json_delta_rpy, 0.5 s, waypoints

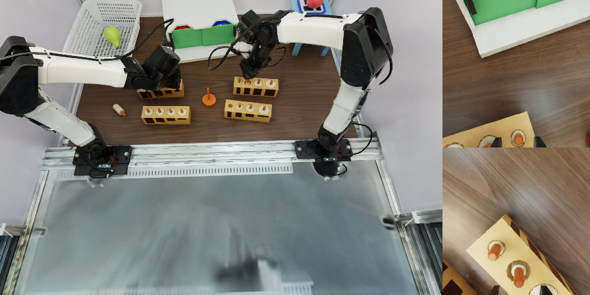R 282 -143 94, 18 16 -97, 67 -74 0, 29. L 276 142 109, 72 -16 -68, -22 -97 -1, 23. Camera -291 -23 746, 39 -1 -92, -3 -100 0

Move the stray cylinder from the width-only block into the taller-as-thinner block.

{"right": {"position": {"x": -2.9, "y": -2.3, "z": -26.3}, "rotation": {"roll": -0.1, "pitch": 0.4, "yaw": 0.0}, "grip": 0.31}, "left": {"position": {"x": 0.0, "y": 0.0, "z": -0.4}, "grip": 0.27}}
